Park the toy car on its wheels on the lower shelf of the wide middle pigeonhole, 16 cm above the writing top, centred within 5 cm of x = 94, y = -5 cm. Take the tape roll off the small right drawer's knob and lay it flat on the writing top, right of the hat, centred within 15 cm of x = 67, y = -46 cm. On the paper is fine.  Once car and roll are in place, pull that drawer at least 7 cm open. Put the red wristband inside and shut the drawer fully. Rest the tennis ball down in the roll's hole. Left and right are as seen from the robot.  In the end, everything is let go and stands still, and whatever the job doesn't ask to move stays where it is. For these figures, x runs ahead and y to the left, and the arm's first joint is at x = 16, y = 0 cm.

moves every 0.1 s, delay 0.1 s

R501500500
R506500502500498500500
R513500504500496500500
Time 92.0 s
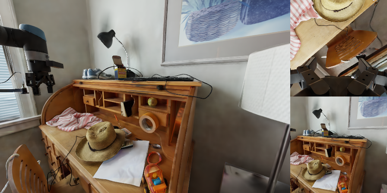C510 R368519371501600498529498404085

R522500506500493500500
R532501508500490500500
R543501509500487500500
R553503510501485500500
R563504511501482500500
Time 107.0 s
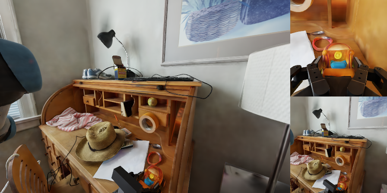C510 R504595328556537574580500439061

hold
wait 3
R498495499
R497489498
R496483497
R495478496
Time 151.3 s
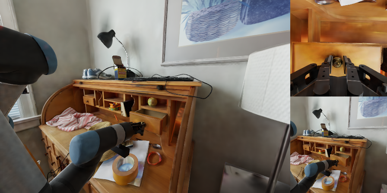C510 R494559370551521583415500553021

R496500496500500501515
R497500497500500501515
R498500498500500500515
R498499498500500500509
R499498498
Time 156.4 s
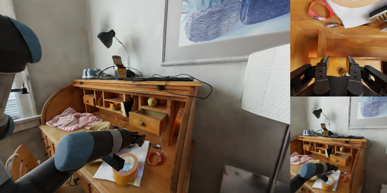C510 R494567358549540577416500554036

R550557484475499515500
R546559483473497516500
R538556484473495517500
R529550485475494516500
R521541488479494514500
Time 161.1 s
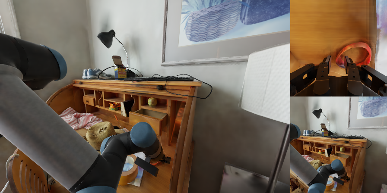C510 R519602358530582548416500554028

R500500500501500499472
R500500500501500500472
hold
R499500499500500500486
R499501498500500500491
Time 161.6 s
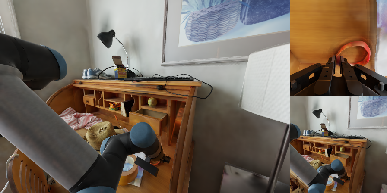C510 R519601358531582548416500554009

R500501498500500500491
R500501498500500500491
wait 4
R498495497
R496490495
R494485492
R493481491
R493476490
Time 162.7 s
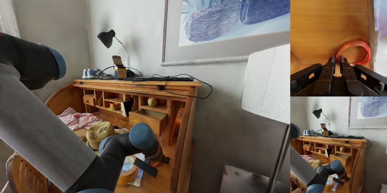C510 R518601357530582549416499554009

R493474490501500498491
R495475492
R494475493502500497491
R493475493503500497491
R491474492504499497491
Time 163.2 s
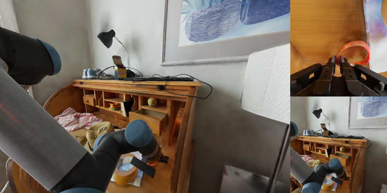C510 R515596353531582549416499554009

R490473492504499496491
R490473491504499496491
R492477494504499496491
R492477493504500496491
R492476493504500496491
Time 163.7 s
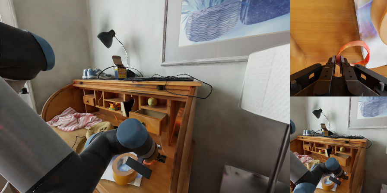C510 R512591351532579552416499554009

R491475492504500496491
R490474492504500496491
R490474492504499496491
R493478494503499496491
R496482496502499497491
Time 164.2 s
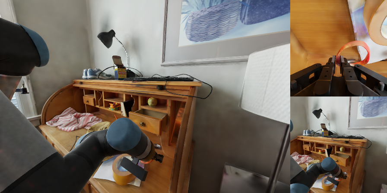C510 R509587348534577555416499554009

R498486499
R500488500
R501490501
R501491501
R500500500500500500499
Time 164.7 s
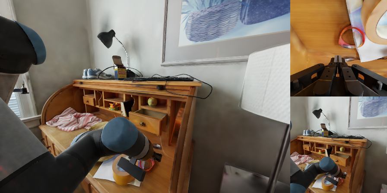C510 R508584347534575556415499553001

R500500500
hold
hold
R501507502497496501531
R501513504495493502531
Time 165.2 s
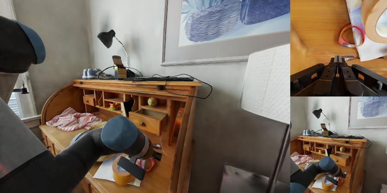C510 R508584347535575556415499553001

R502518507492489503531
R502519507492489504531
R502521509491488504517
R502523509491487505500
R502522509492488504500
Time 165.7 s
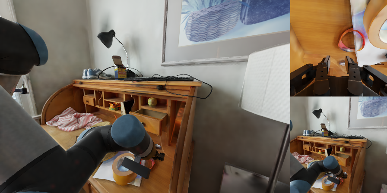C510 R508587348528580554411501545032

R502524509492489504500
R502525510492489504500
R502526510492489504500
R501528509494491503500
R501528509495493503500
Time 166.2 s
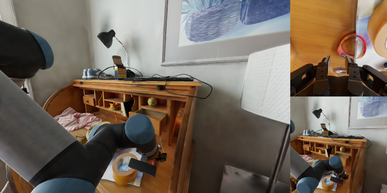C510 R509593350519585550406500534031

R501529508497496502500
R501526507498497501500
R501524507
R501519505
R500515505
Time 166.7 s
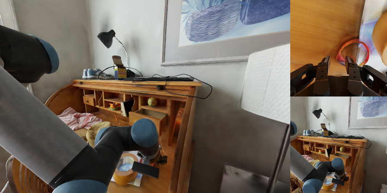C510 R509599352515587548405500530031

R500511504500500501494
R500509503500500501494
R500507503500500501494
R500506503
R500505503
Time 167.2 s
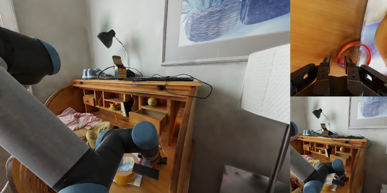C510 R509601352515587548405500530026

R500504502
R500502501
hold
hold
hold
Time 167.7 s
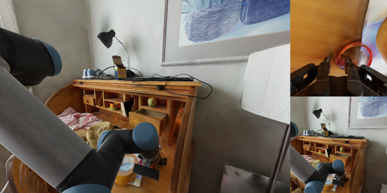C510 R510603353514587548404499530026

hold
R499500500500500500474
R499500500500500500474
R499500500500500500474
hold
R500500500500500500487
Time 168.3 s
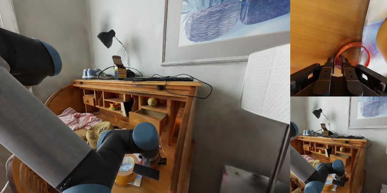C510 R510602353514587548404500530012

R500500500500500500488
R500500500500500500488
R500500500500500500488
R500498500
R500497500
R500493500
R500490500
R500484500
R501479500
R502474499
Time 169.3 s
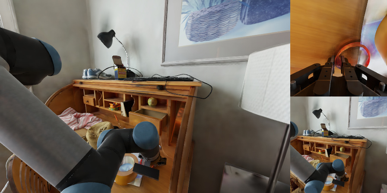C510 R509602353514587548404499530011

R503471499
R503474499
R502473498501501499490
R502473498501502498490
R501471497502502498490
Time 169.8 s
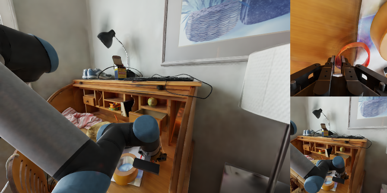C510 R509596353514587548405498530011

R501470496503503498490
R501473495502503498490
R499474494504505498490
R498474492505506497490
R496473491507508496490
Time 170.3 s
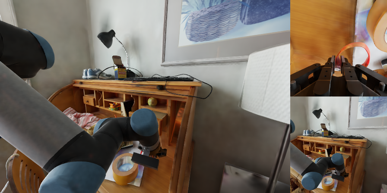C510 R509589352516585549405499532011

R495472490508509496490
R495472490508509496490
R496477492506507497490
R498483493504505497490
R499488495503503498490
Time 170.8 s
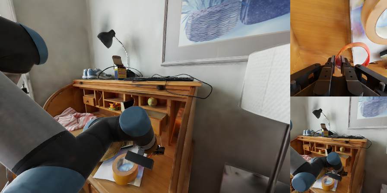C510 R508584351522582554408499539011

R500491496
R501493497
R501493497
R501494498
R501496498
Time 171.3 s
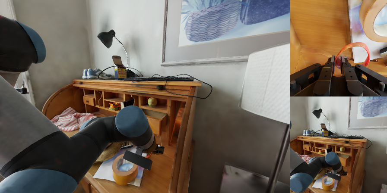C510 R507581350524580555409499541011

R501497499
hold
hold
hold
hold
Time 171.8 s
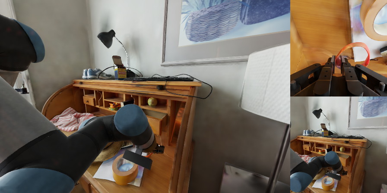C510 R508580349525580555409500542011

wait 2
R500474501501502499490
R498415501506507496490
R490359502511512494490
R489370502511511494490
R489400501509509496490
R486414502508507496490
R490444501505505498490
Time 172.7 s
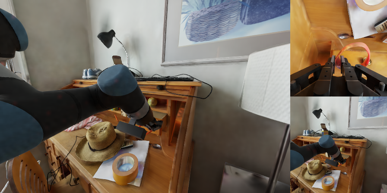C510 R506550350534574559413500550011

R492462501503503498490
R495478500
R497490500
R498496500
R498499500
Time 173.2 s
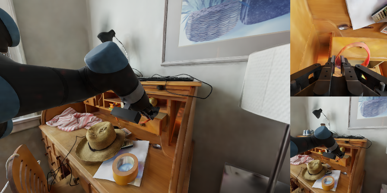C510 R504538350537571560415500552011

hold
hold
hold
hold
hold
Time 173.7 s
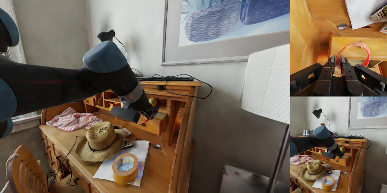C510 R504538350537571560415500552011

R503500505499500501490
R504501511498500502490
R506501516497500502490
R507503521496500503490
R508504523496500503490
R508505525495500504490
R507505522496500503490
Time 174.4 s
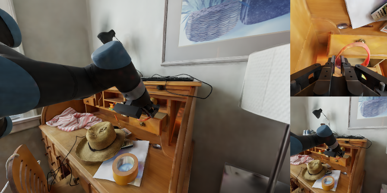C510 R505538354536573558415500553011

R507505522496500503490
R507506522496499503490
R507506523495499503490
R508506525495499504490
R508506525495500504490
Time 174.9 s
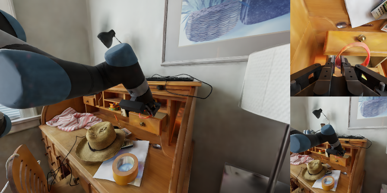C510 R507538360534576555415500553011

R508506526495500504490
R507506522496500503490
R506506522496500503490
R507506522495500503490
R507506523495500503490
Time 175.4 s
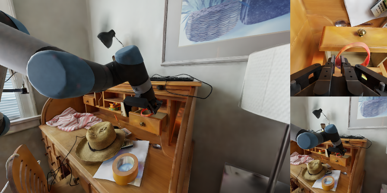C510 R509538367532580551415500553011

R507506524495500504490
R507506525495499504490
R508506526495499504490
R506506522496499503490
R506507522496500503490
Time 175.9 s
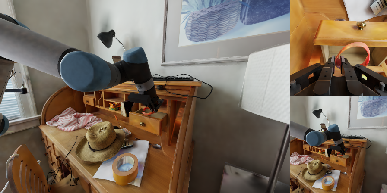C510 R511539373529583547415500553011

R506508522496500503490
R506509520496500503490
R505513518496500503490
R504516516497500502490
R502521513
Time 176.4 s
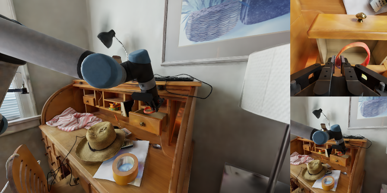C510 R513540379528585544415500553011

R501524510
R500525508
R499525506
R499525506
R498524506
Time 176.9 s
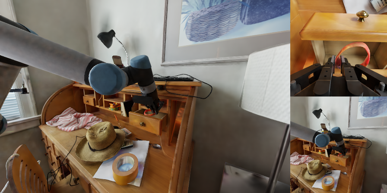C510 R513545381527586543415500553011

R498523506
R498521506
R498520506
R498519506
R498517505
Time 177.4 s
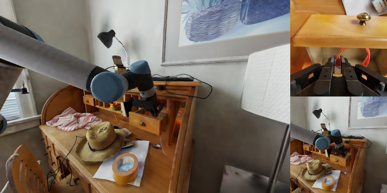C510 R513550382527586543415500553010

R498516505
R498515504
R499514504
R499514504
R499513504
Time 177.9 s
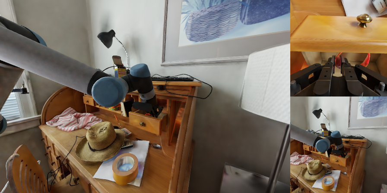C510 R513553383527586543415500553010

R498513504
R498512504
R498512504
R498511504
R499511504
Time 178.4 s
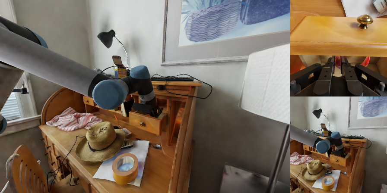C510 R513554383527586543415500553010

R499511504
R499511504
R499511504
R498511504
R498511503
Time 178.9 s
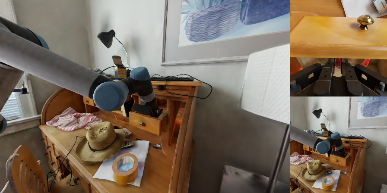C510 R513555384527586543415500553010

R498511503
R498511503
R499510503
R499509503
R499508503
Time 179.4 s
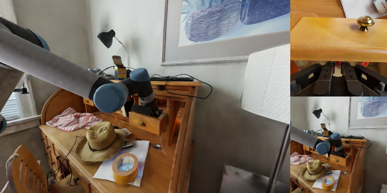C510 R512557384527586543415500553010

R499507503
R499507503
R499506502
R499504502
R500502501
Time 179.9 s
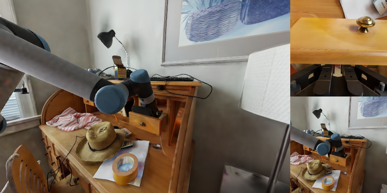C510 R512558384527586543415500553010

hold
hold
hold
R500498499
R500498499
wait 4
R500498499500500500514
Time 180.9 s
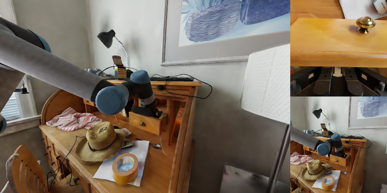C510 R512559385526586543415500553010

R500498499500500500514
R500498499500500500514
R500498500500500500514
R501499500500500500507
hold
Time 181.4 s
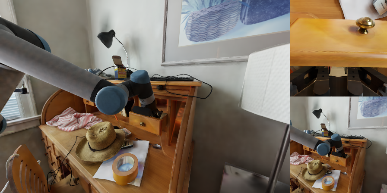C510 R512559384526587543415500553024

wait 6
R499495500502500499500
R499489499504500498500
R498483499506500496500
R498479498508500495500
R498476498508500495500
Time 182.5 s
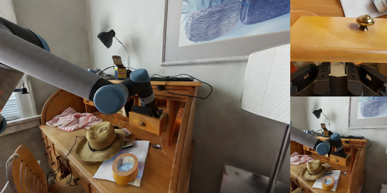C510 R512556384528585545415500553024

R498475497509500495500
R498477498508500495500
R497476497508500495500
R497476497508500495500
R496475497508500494500
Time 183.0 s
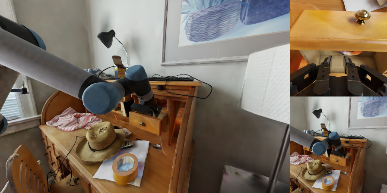C510 R512550384531580551415500553024

R496474497509500494500
R496475497509500494500
R494477495510500494500
R491478493511500494500
R492483493509500495500
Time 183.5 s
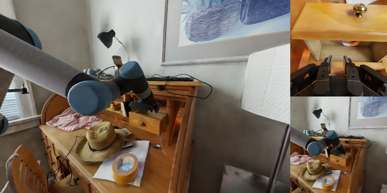C510 R511542383536572559415500552024

R488487491509500494500
R486491490509500494500
R484493489509500494500
R482496487509500494500
R481498486509500494500
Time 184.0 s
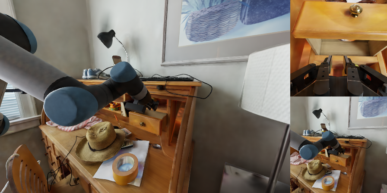C510 R508539380540564566415500552024

R480499486509500494500
R480500485510500494500
R481500486509500495500
R481501486509500495500
R481501486509500495500
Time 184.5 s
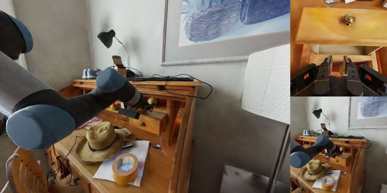C510 R503539376544554572415500552024

R480502486510500494500
R480502486510500494500
R483502488508500495500
R484506489508500495540
R485510490509500495540
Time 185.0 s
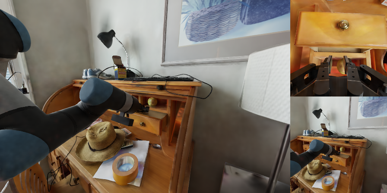C510 R498539372546545576415500552024

R486513491509500495540
R489516493509500496540
R491517495508500496540
R493518496507500497531
R495518497506500497521
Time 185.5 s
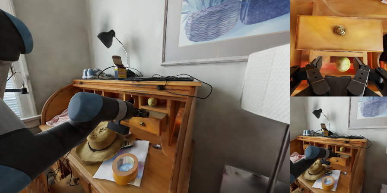C510 R494541369549535580415500552064

R496517498505500498521
R497516499505500498509
R497515499504500498500
R498514500504500499500
R498514500503500499500
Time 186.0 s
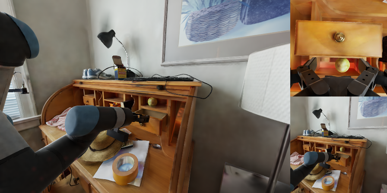C510 R494545369550529582415500552085

R498513500503500499500
R499512500503500499500
R499510500
R500509500
R500509500502500499500
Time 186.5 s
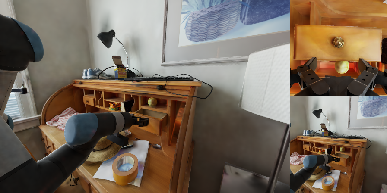C510 R493548369550526582415500552085

R500508500
R500508500
R500507500502501500500
R500507500
R500507500502500500500
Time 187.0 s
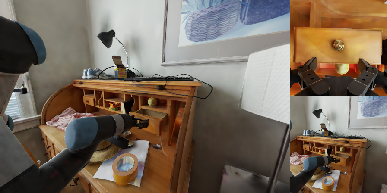C510 R493549369551524583415500552085

R500507500
R500507500502500499500
R500507500
R499507500
R499507500
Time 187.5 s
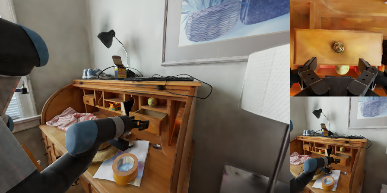C510 R493551369551522583415500552085

R499506500
R500505500
R500504500
R500504500
R500503500
